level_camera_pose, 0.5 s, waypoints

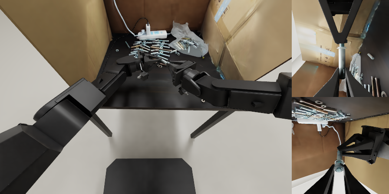R 102 404 390, -55 22 80, -83 -3 -56, 16. L 63 422 435, 98 -7 21, 12 97 -21, 10. Base. Camera 555, 0 87 50, 100 0 0
R526601348445522580417497444016 L516605359598493521512597479010 B500500500

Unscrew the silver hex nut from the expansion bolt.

R526601348445523580418504443040 L516606359597493521512597478000 B500499500
